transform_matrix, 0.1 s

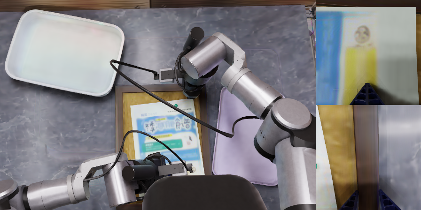R 462 -75 29, 0 18 -98, 100 0 0, 25. L 181 -13 28, 6 -53 -85, -99 -12 0, 0. Camera 132 30 1123, 24 -1 -97, -4 -100 0
right matrix: 0.001 1.000 0.001 0.462 0.983 -0.002 0.182 -0.075 0.182 0.001 -0.983 0.029; gripper: 0.025
left matrix: 0.100 -0.993 0.058 0.181 -0.839 -0.116 -0.532 -0.013 0.535 0.005 -0.845 0.028; gripper: 0.000

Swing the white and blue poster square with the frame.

right matrix: -0.001 1.000 0.001 0.462 0.983 0.000 0.181 -0.075 0.181 0.001 -0.983 0.029; gripper: 0.000
left matrix: 0.079 -0.996 0.045 0.185 -0.845 -0.091 -0.526 -0.002 0.528 0.003 -0.849 0.025
